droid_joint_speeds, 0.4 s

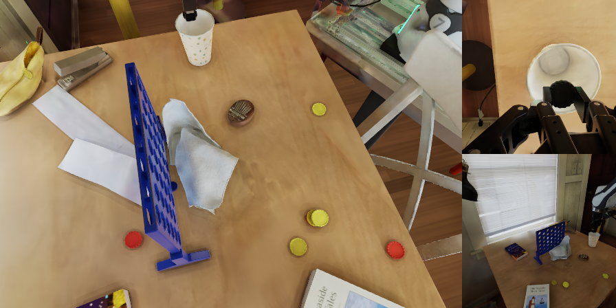R joints -39 16 -7 -125 2 141 -17, 395 -398 139, 0 0 -100, 49 87 0, 30. Camera 714 81 587, -30 -32 -90, -73 68 -1

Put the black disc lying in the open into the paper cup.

[0.01, 0.05, 0.00, -0.06, 0.01, 0.11, 0.00, 1.00]
